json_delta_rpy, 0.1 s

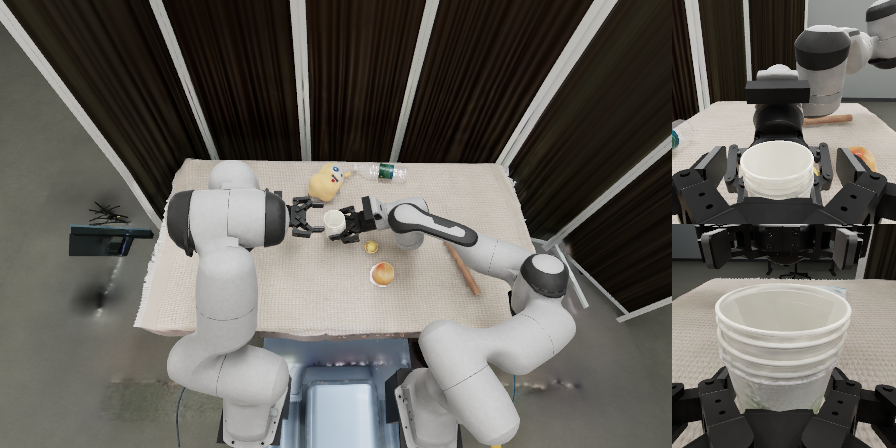R 508 48 74, -12 94 -30, 99 13 -1, 61. L 503 81 157, 8 -99 -9, -100 -8 0, 85. Camera -114 42 1134, 52 -1 -86, 3 -100 3

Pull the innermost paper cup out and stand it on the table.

{"right": {"position": {"x": 0.6, "y": 0.5, "z": 0.6}, "rotation": {"roll": -0.2, "pitch": 0.1, "yaw": -0.1}}, "left": {"position": {"x": -0.3, "y": 0.5, "z": 0.2}}}
